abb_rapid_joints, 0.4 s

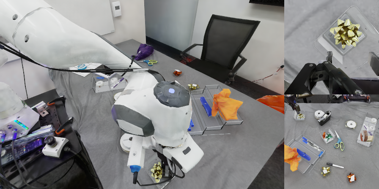R joints -51 48 -5 -83 6 132 -15, 422 -595 97, 2 -1 -100, 70 71 1, 66. Camera 263 -724 617, 40 62 -67, 81 -58 -6
MoveAbsJ [-50.8,47.7,-5.1,-82.8,5.8,132.1,-15.0], vmax, fine, tool0;
g_MoveTo 66.3;

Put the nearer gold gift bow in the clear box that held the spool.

MoveAbsJ [-50.2,40.0,-5.9,-85.1,4.7,125.3,-14.4], vmax, fine, tool0;
g_MoveTo 65.8;
